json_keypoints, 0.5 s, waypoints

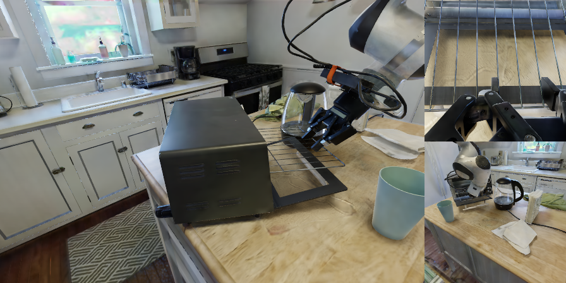R 558 -58 101, 39 54 -75, 83 -56 2, 53. Camera 311 465 389, 72 -52 -45, -62 -78 -8
{"arm": {"points": [511.6, -123.2, 190.7, 528.2, -37.7, 100.5, 588.3, -78.6, 102.1]}}

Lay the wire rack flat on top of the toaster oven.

{"arm": {"points": [509.6, -125.3, 340.8, 540.5, -50.0, 251.1, 567.6, -68.3, 251.1]}}
